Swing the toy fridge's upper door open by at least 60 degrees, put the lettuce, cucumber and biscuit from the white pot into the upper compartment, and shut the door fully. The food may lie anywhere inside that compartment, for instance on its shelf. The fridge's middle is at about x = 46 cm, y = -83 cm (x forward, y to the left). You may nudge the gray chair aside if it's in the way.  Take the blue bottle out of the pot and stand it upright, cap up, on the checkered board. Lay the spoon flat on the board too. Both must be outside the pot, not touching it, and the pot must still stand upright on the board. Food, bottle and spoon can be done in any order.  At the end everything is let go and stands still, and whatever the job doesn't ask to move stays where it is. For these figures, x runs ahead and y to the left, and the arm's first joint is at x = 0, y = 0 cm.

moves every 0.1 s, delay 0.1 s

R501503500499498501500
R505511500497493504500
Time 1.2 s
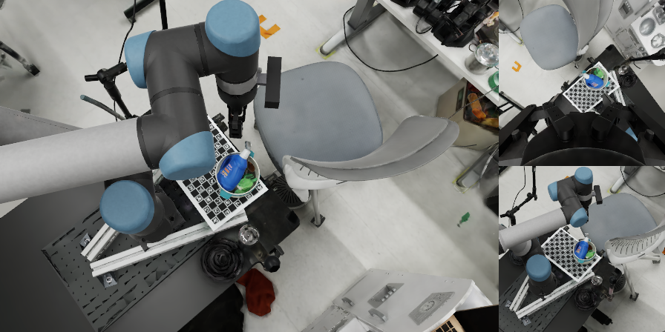C575 R495679327500600498492498400085

R509523500494485509500
R513534500491477514500
R514543499490471518500
R514550499490467521500
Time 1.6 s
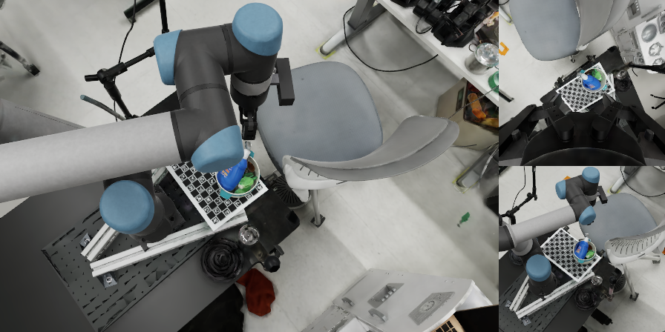C575 R499688327489599489513491401085

R511554499490465523500
R509554500491465524500
R506551500493468524500
R504545499494473522500
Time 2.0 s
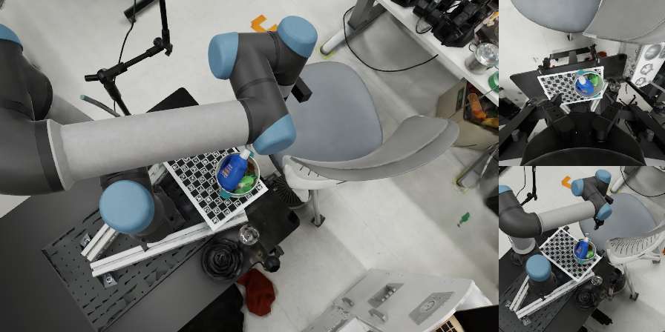C575 R503707326471591469555490417085

R501536499496478518500
R500523499497486511500
R499511500499494505500
R500503500
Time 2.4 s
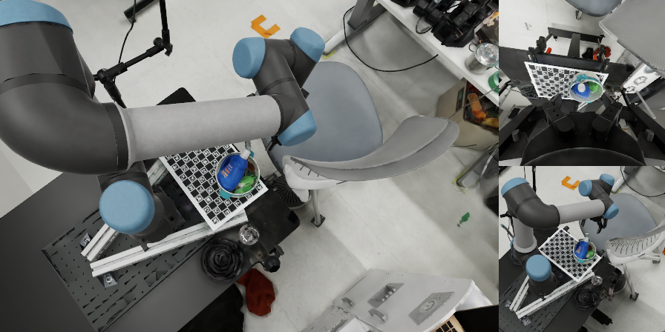C575 R504718326463582457575500434085

hold
hold
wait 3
R497505497500499501460
R495509495500499501460
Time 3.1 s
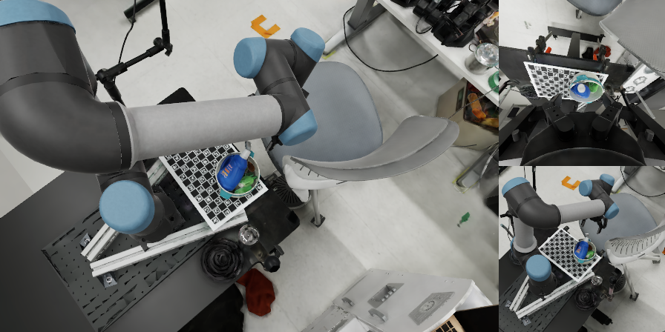C575 R504719326463582457575500434084

R494512494500500500460
R494511494500501500476
R494511494500500500491
R494510493
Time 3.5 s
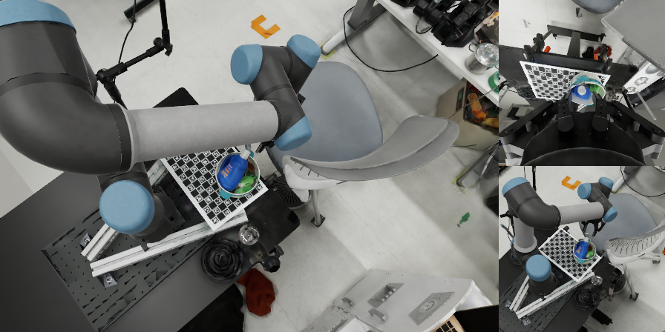C575 R502723324462582457575500434044

R494510494
R494510494
R495509495
R496507495
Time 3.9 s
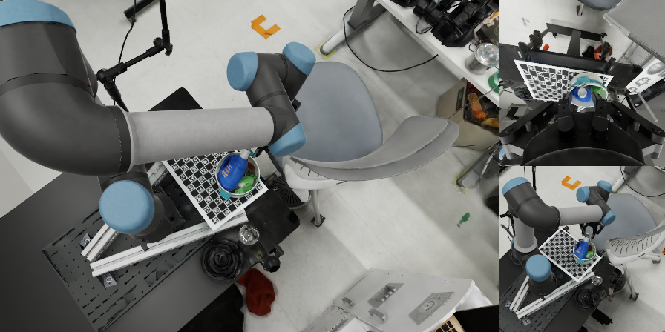C575 R500726322462582457576500435044

R497505496
R497505496
R497505496
R497505496
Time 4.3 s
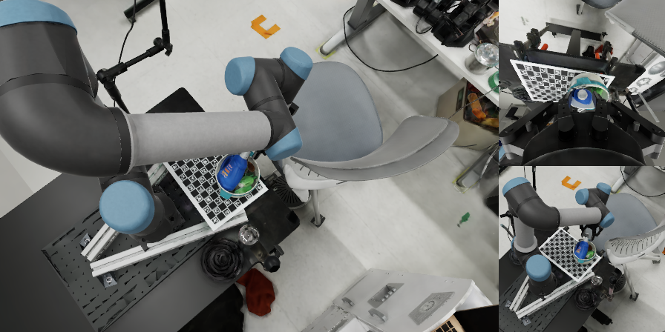C575 R499729321462582457576500435044

R498503497500501500460
R499501498500501500460
R500500499500500500460
R500500500500500499473
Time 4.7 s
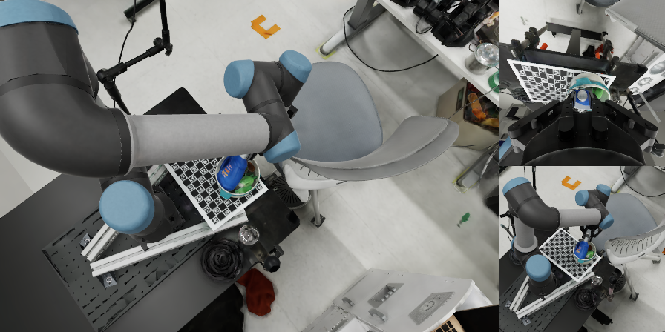C575 R498730320462582457575500434024

R500500500500500499479
R499500500500500500479
R500500500500500500479
hold
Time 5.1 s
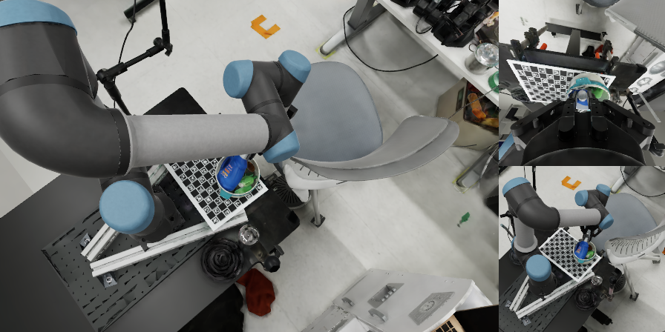C575 R498730320462582457575500434021

hold
hold
hold
R500492500
R500485500
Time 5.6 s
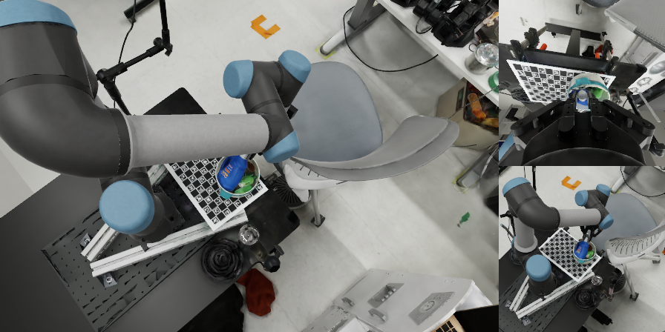C575 R499730320462582457575500434021

R500476500
R500473500
R500462501
R499454501501500499490
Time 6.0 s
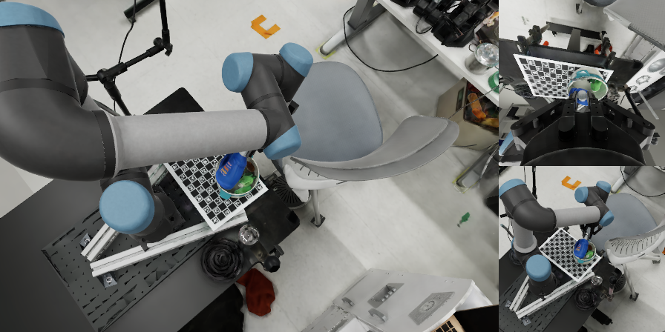C575 R498721320462582457575500434021

R494453505504503494490
R488459508507505490490
R483471511509507486490
R482480510509507486490
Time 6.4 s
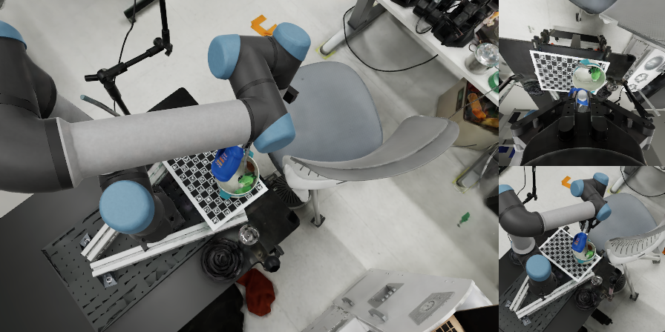C575 R496706322467587463573498431021

R488491507505505491490
R495496503502502497490
hold
hold
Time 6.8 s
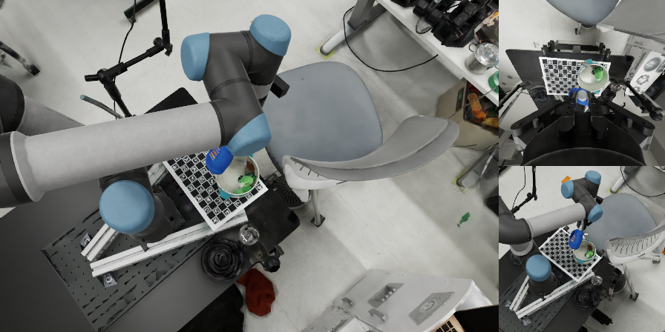C575 R492702324474592469569495427021

hold
hold
R499501501500501498490
R494505505501502493490
R487509511503505486490
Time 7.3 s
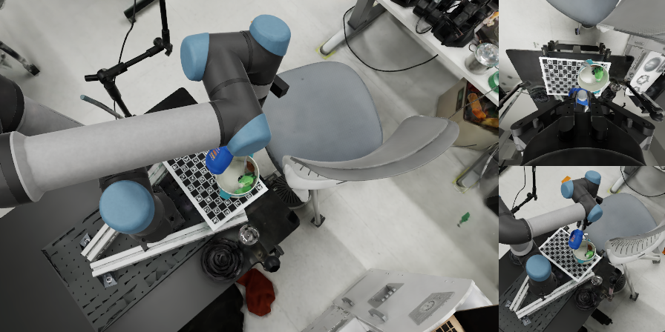C575 R492703325475592470568494427021

R480514516505507480490
R475516519507509475490
R471518521510511473490
R468518521514512472490
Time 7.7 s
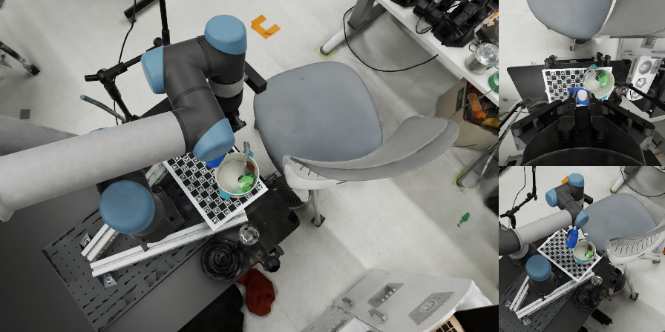C575 R485708330497597477558483420021

R467518520518512474490
R467516517520511476490
R469514514521510480490
R472511511520508484490
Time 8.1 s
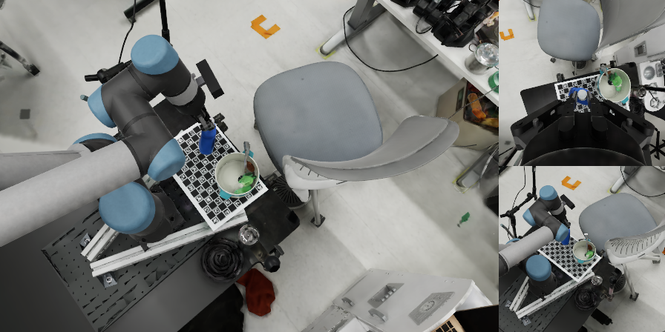C575 R473714337527596496540485409021

R478509507516506489490
R486505504510504493490
R493503502504502497490
R498501501
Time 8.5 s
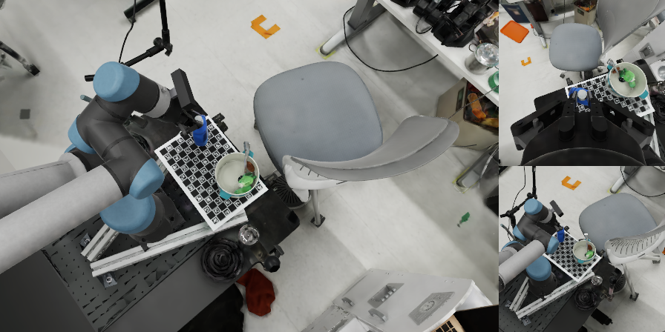C575 R466716340541591511532497405021

hold
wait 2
R500501499
R500502499
R500503500
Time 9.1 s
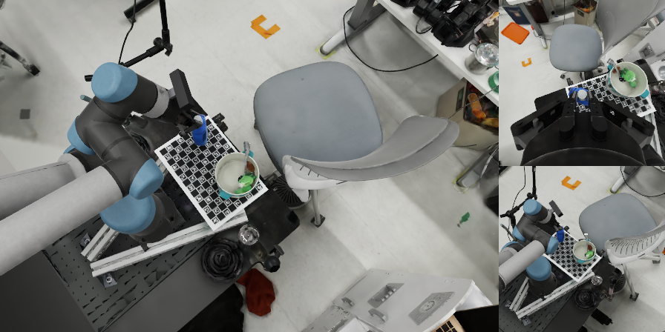C575 R466717340541591511532497405021

R500503500
R499503500
R499503499
R500503500
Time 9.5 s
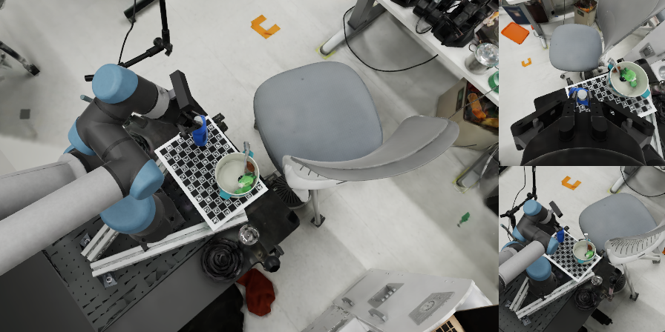C575 R466717340541590511532497405021

R500503500
R500503500
R499503499
R500503499
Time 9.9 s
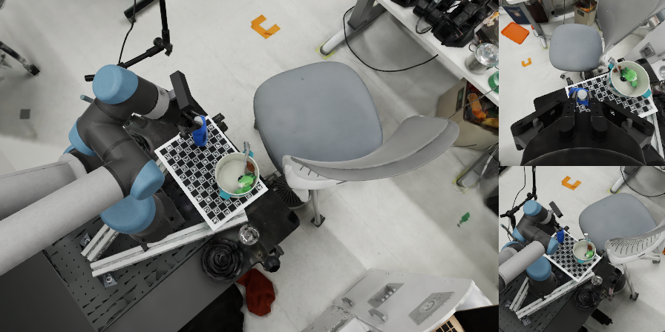C575 R466718340541590511532497405021

R500503500
R500503500
R500503500
R500503499
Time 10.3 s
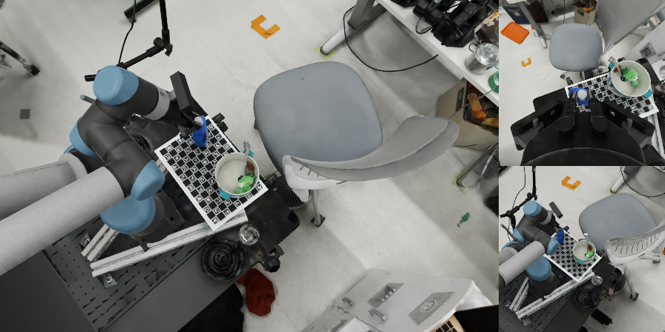C575 R466719340541590511532497405021

R500503500
R499503499
R500500500
hold
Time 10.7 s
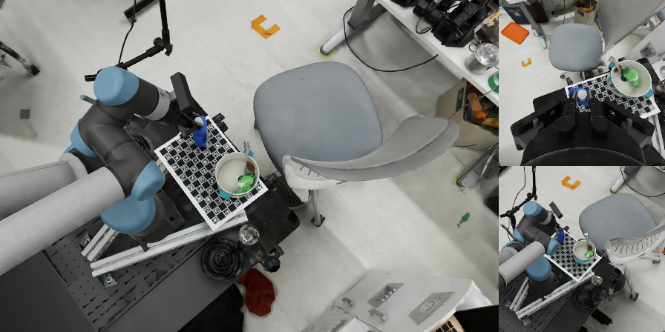C575 R466720340541590511532497405021

hold
hold
R500501500500500500525
R500501500500500500525
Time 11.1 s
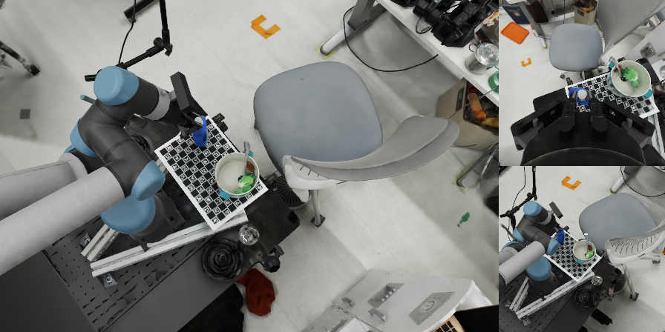C575 R466719340541590511532497405021

R500501500500500500525
R500500500500500500516
hold
hold
